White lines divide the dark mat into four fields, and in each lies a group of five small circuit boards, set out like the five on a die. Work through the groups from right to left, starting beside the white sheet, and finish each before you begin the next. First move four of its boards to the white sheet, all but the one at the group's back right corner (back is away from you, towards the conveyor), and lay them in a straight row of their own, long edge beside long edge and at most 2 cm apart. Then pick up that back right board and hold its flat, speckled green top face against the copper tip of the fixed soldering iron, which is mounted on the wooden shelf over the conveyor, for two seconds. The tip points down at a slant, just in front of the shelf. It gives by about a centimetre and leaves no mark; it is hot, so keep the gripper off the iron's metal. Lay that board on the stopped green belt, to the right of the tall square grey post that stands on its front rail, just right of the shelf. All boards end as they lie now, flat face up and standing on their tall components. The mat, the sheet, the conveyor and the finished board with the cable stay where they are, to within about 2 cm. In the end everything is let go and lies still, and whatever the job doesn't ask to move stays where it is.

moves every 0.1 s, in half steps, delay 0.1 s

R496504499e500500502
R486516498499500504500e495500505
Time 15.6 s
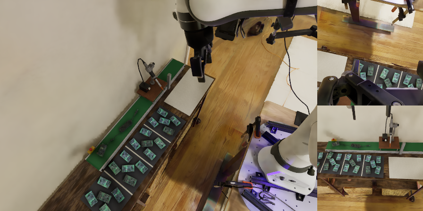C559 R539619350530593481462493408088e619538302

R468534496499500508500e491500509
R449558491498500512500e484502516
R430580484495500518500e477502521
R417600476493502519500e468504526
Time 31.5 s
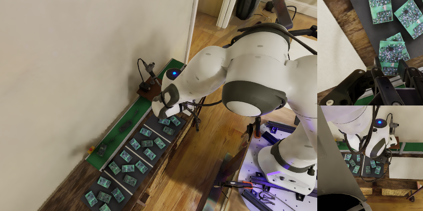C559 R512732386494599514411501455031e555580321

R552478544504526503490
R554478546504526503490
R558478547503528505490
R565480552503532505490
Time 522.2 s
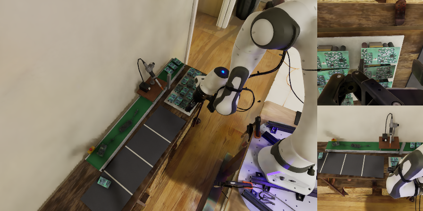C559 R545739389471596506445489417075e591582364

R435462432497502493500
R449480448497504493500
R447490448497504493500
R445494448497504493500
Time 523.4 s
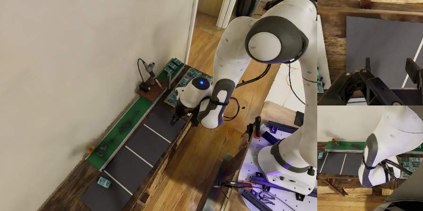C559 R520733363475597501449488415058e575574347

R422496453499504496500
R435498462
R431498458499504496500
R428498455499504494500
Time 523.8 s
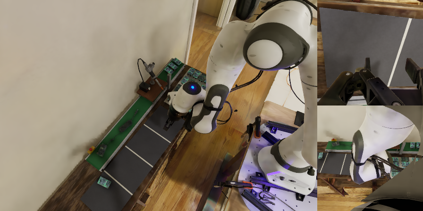C559 R512732355477597499450488414058e571574342

R420498448499502494500
R431500460
R428500455
R426502453499504496500
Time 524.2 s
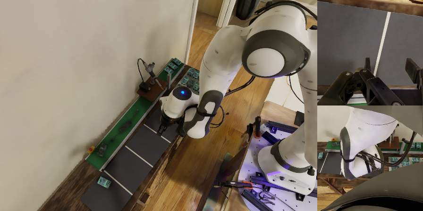C559 R503731347479598498452488413058e567574337

R419504446499504496500
R429506458
R426508453498504498500
R422512449497504495500
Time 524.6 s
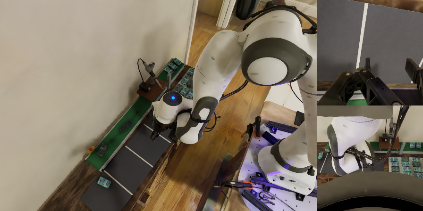C559 R495730340480598498453488412058e564574333

R415514442497504495500
R426516453496504497500
R422518451
R419520446496504497500
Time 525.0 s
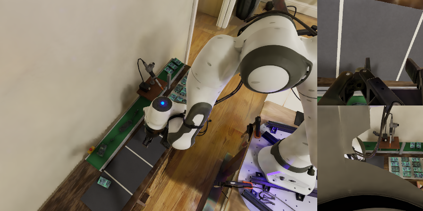C559 R487729332482598496454488412058e562575329

R412520439497504495500
R424520449497504495500
R421518446496504497500
R419520444496504497500
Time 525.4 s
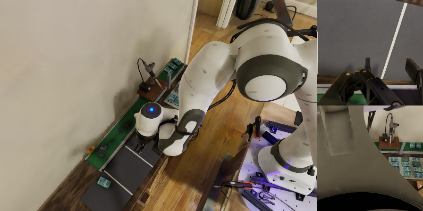C559 R479729324483598495456488411058e558577325

R412520437497504495500
R424520449497506495500
R419520444496506497500
R417520442496506497500
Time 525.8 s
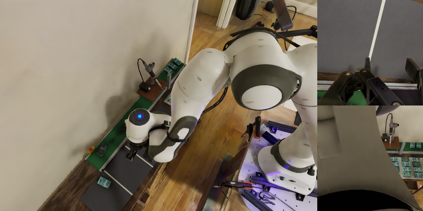C559 R470729317485599494457488411058e555580322

R410520435496504497500
R425520445496504497500
R421520442496504497500
R420520440497504495500
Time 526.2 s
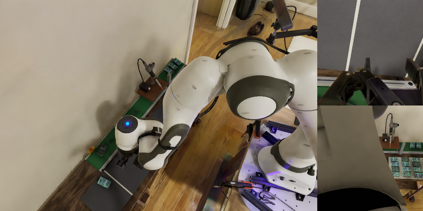C559 R461728309486599492459487410058e552584319

R411518433497504495500
R423518445496506497500
R420522440496506497500
R420526438496506497500
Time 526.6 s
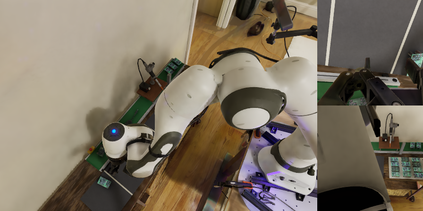C559 R453728301488599491460487409058e549589315

R418526438496506497500
R427524445496506497500
R432528450496506497500
R441530457496508497500
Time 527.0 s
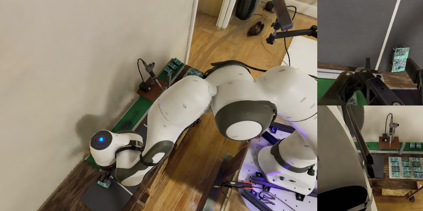C559 R444729292489599490461487409058e546596311

R447530462498508500500
R452530467498508500500
R458528470498508500500
R467524477498508498500
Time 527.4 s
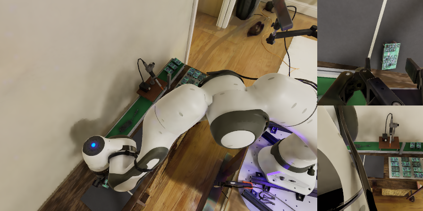C559 R439730289489599490461486409058e544602309

R471526480498508498500
R474528482498508498500
R475530480498508500500
R475532478498508500500
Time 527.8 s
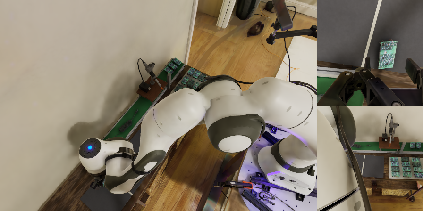C559 R437732288490599490461487409058e543605308

R477532479498508500500
R480526481498508500500
R482522485498508500500
R484518488498508498500
